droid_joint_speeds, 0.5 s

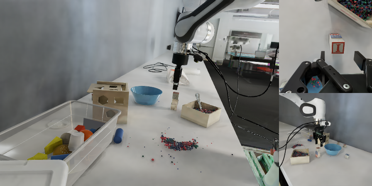R joints -5 1 -33 -128 3 130 -40, 421 -323 120, 3 0 -100, -2 100 0, 64. Camera 365 625 363, 23 -92 -30, -96 -27 9

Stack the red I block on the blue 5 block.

[-0.02, -0.11, 0.01, 0.04, -0.07, -0.14, 0.03, 0.00]
